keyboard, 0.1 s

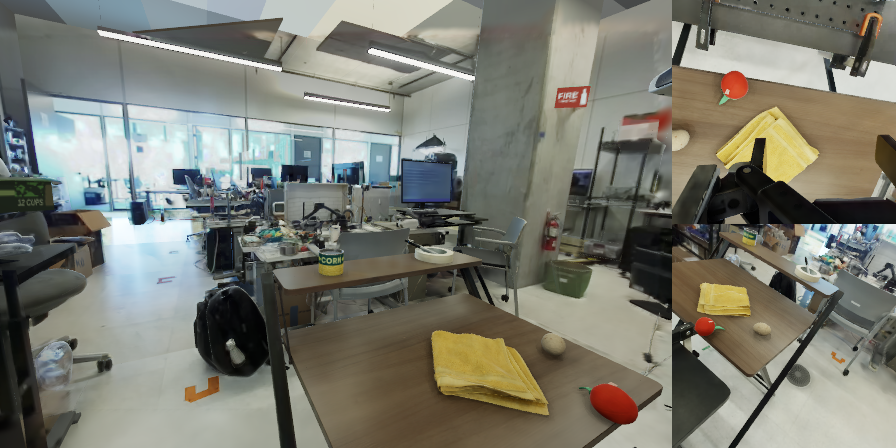R 429 40 315, -17 98 -5, -77 -17 -61, 81. Camera 372, 0 17 99, 100 -3 0

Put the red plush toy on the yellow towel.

> d1 f14 w4 e1 x1
